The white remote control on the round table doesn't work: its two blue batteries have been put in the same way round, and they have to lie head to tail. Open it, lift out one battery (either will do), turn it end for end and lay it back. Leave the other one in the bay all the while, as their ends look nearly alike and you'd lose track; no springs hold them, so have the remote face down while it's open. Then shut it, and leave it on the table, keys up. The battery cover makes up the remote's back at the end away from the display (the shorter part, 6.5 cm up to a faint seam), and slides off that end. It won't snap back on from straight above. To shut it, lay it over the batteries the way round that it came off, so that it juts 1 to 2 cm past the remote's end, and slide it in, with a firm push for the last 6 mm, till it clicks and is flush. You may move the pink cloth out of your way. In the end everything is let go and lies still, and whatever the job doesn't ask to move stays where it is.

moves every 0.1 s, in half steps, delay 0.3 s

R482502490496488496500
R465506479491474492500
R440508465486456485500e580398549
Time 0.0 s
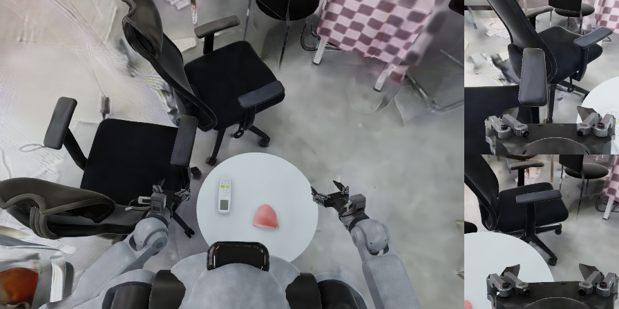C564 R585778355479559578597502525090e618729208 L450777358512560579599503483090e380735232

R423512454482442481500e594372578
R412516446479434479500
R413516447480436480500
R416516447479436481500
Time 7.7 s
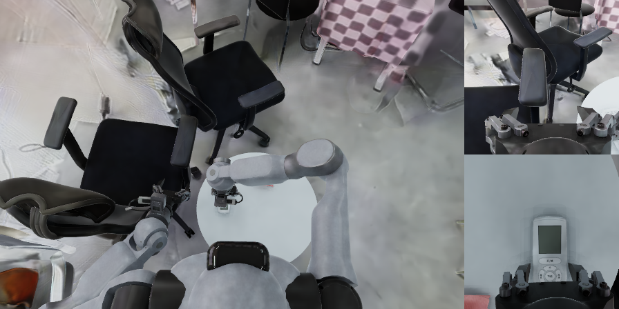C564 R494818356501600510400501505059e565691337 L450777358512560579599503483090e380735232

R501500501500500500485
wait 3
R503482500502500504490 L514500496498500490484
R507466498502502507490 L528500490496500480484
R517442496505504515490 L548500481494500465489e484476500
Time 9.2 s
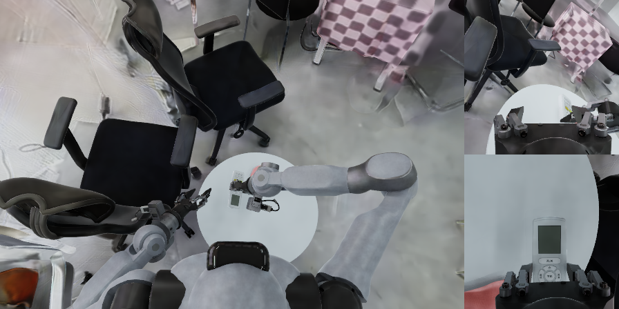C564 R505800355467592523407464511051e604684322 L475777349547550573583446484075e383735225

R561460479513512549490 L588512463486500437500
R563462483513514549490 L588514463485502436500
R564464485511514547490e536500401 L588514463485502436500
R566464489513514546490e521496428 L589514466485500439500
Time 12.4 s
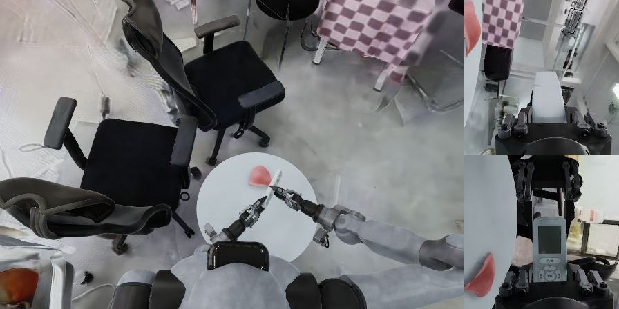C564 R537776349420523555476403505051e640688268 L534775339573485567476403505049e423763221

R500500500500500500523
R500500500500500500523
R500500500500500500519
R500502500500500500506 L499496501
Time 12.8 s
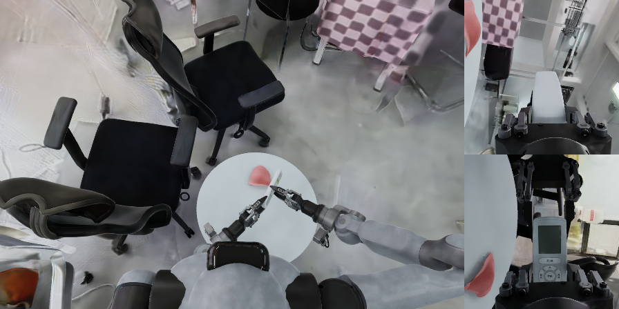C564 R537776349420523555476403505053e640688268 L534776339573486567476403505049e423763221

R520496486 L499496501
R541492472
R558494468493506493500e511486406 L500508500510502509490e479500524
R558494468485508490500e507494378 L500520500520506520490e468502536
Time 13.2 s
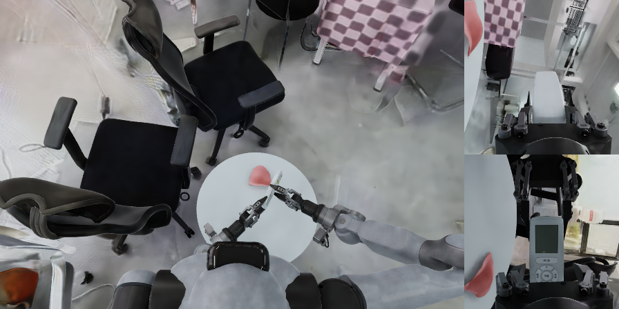C564 R537775349420522555477403505073e640688268 L534776339573486567477403505049e423763221

R537498482479512484500 L501538499533510535490
R522506496473514479500 L501546496544514541490
R507502498472514480500 L500552497545514545490
R510502501473514479500e493516454 L499552499545514545490
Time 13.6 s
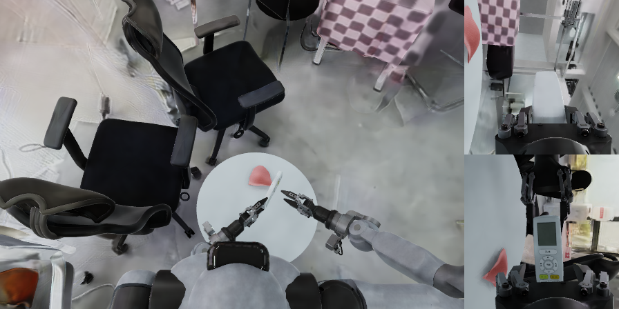C564 R547775342422529555472404511073e641686250 L534778338575486564483401499049e419763225

R510504498472514478500e495516472 L500548497544514544490
R508504499472514478500 L500550500545514545490
R508506499472514478500 L501550499545514545490
R507510501472514478500 L500548500545514545490
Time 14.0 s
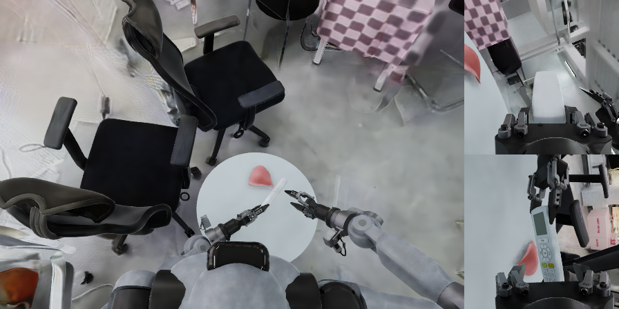C564 R552778341435554554459416535073e640688236 L535787337585493552513407467049e412763235

R506530505464516474482 L500546497544514544490
R503548508458518469482 L501544499544514544490
R502564515457518464487 L501544499544514544490
R505574518454520462500 L504540498542514543490
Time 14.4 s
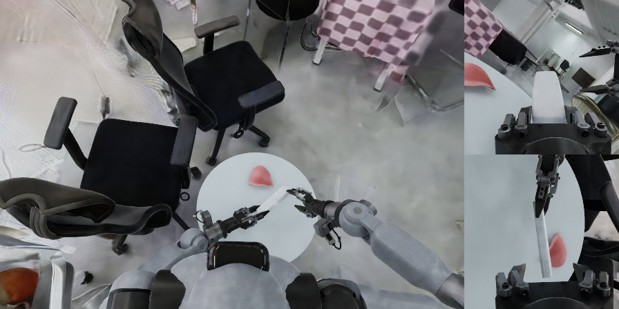C564 R555781341453575546452434558073e641688241 L535798336590507543536432436049e407761244

R510580519454520462500 L504538498541514541490
R509578524455520463500 L505538497541514541490
R508564518469516475500 L506532500529510528490
R507548517484510485500 L507526498516508515490
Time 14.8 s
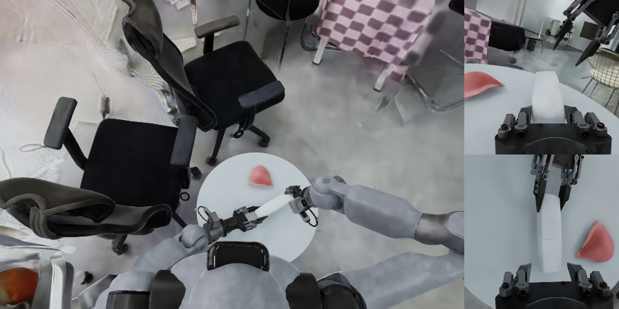C564 R556793342479595523451470582056e636680280 L535809336589525539545470416049e403760251

R509534502491508492500e471504536 L501522501507502507490
R503520503e483498519 L500516503
R507508501 L500510500
R504504501 L497510500
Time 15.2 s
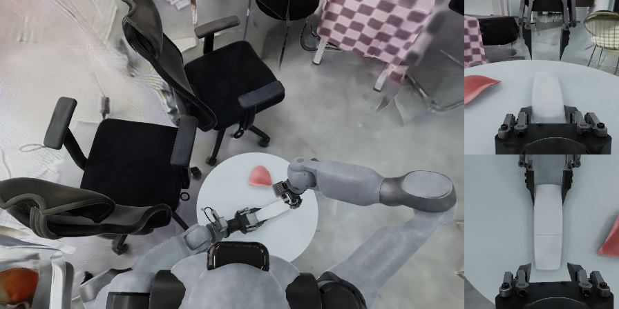C564 R556807345499600501458499591056e621680306 L535817335585535538541499409049e403759256

L496510499
L496510499
L496510499
L496510499
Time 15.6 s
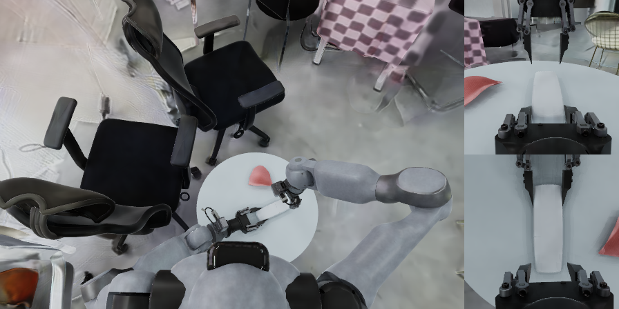C564 R557808345500600500459500591056e618679309 L536817336586534539541499409049e403760256

L496510499
L496510499
Re487476512 L496510499
Re472452523 L496510499
R506498502e463442526 L496510499
R504498501e458442527 L496510499
R504498501e451438529 L496510499
R506498502e442432529 L496510499
R509498502e435432531 L496510499
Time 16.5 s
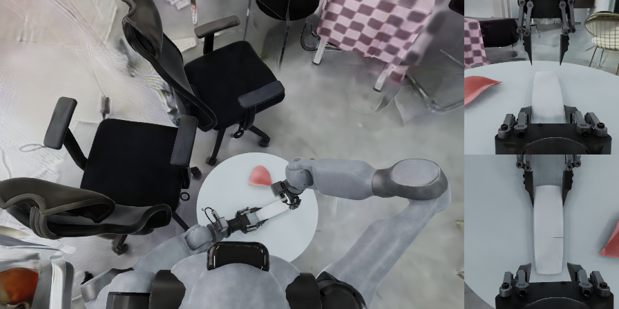C564 R556809345500600499458500591056e614673313 L536817336586534539541499409049e403760256

R510498504e431432530 L496510499
R509496505e425434527 L496510499
R509496505e421438526 L496510499
R510496506e418442523 L496510499
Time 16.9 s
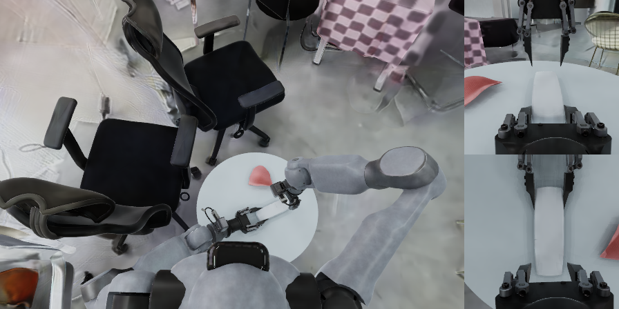C564 R556809345500600499458501591056e605664317 L536817336586534539541499409049e403760256

R509498505e419448522 L496510499
R507496507 L496510499
R505496507 L496510499
R502498504 L496510499
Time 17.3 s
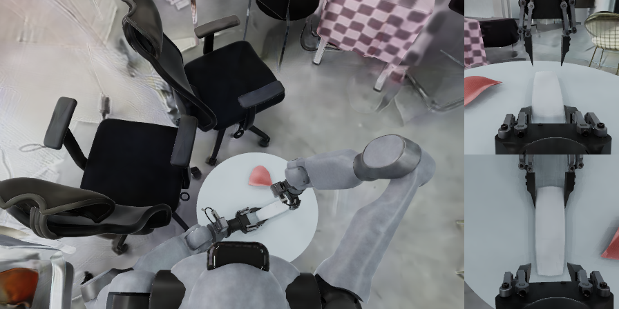C564 R556809344500600499458501591056e595656321 L536817336586534539541499409049e403760256

L496510499
L496510499
L496510499
L496510499
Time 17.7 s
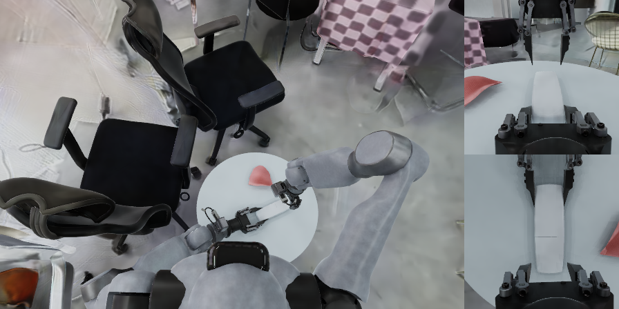C564 R557809345500600500458500591056e590653322 L536817336586534539541499409049e403760256

L496510499
L496510499
L496510499
L496510499
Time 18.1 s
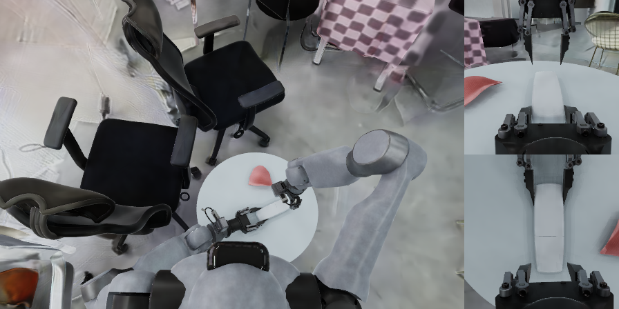C564 R557809345500600500459500591056e589652323 L536817336586534539541499409049e403760256

R491510498 L496510499
R481520494 L496510499
R477530490 L496510499
R478534491 L496510499
R488526495 L496510499
R496516499 L496510499
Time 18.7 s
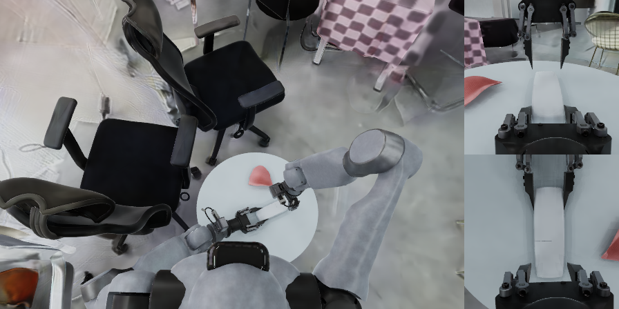C564 R555810344500600500459500591056e587654324 L536817336586534539541499409049e403760256

R499508504 L496510499
R500504503 L496510499
R500502503500498500480 L496510499
R499502501500498500480 L496510499
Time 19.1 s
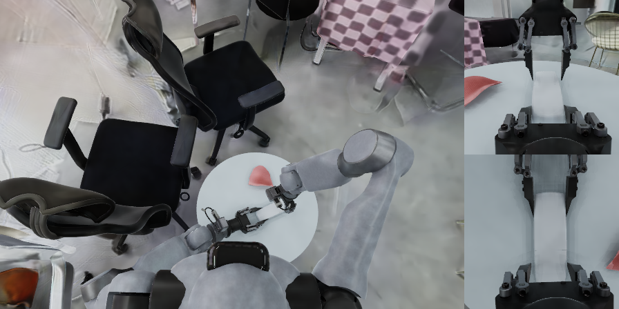C564 R553815343500600500459500591056e586658326 L536817336586534539541499409049e403760256

R500502503500500500486 L496510499
R500502500500500500488 L496510499
R500502500500500500488 L497508497
R500500500500500500488 L497508497
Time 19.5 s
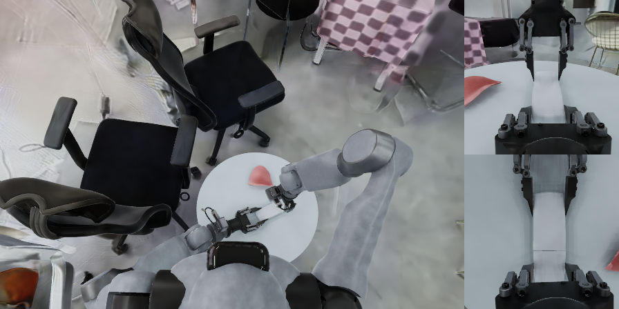C564 R553815343500600500458500591048e586658326 L536817336586534539541499409049e403760256

L496508499
L496508499
L496508499
L496508499
R506500502 L497508497
R510500504 L497508497
R519502509 L496508499
R526502513 L496508499
R535500515 L496508499
R539498519 L497508497
R532488507 L496508499
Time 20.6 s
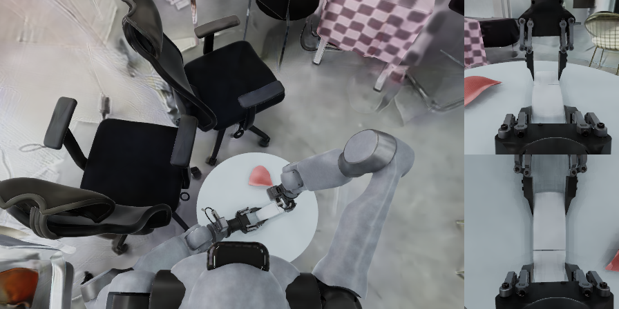C564 R553815344499600499457500590048e586658326 L536817336586534539541499409049e403760256

R523480499 L496508499
R517482469 L497508497
R518488441 L496508499
R517500424 L496508499
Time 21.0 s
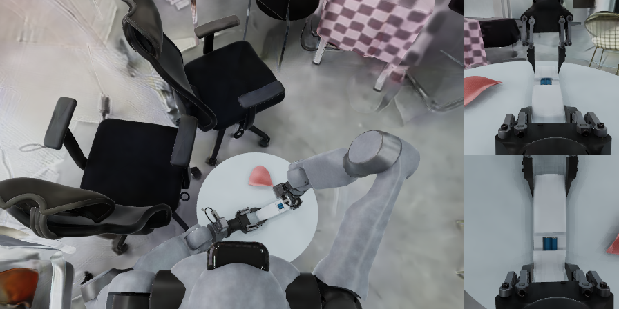C564 R559814346500600500458500591048e589657325 L536817336586534539541499409049e403760256

R514508424 L497508497
R509520444 L497508497
R502528464 L496508499
R500522484 L496508499
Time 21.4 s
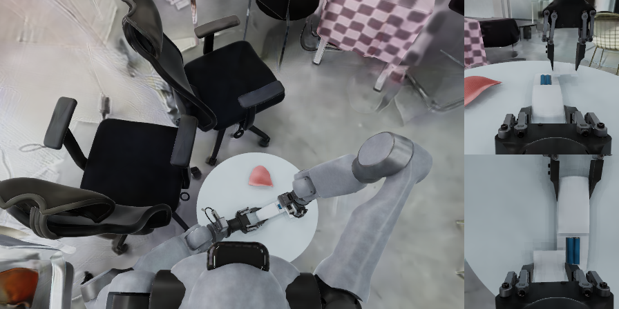C564 R563813336500600500458500591048e593655322 L536817336586534539541499409049e403760256

R501514493 L497508497
R500506503 L497508497
R500502503 L496508499
L496508499
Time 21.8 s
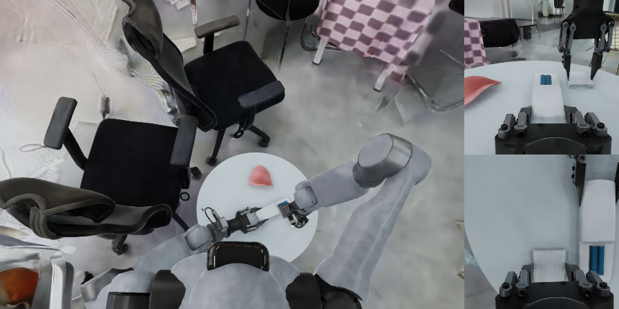C564 R563818329500600499458500591048e594658322 L536817336586534539541499409049e403760256

L496508499
L497508497
L497508497
L496508499
L496508499
R500500500500500500514 L497508497
R500500500500500500512 L496508499
R500498500500500500509 L496508499
